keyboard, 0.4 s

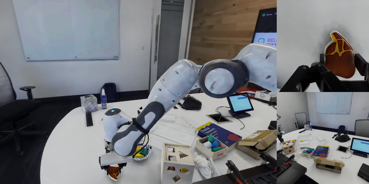R -106 654 595, -2 100 1, -98 -2 -21, 57. Camera 681, 1 35 94, 100 -3 0

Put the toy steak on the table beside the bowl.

> f1 x40
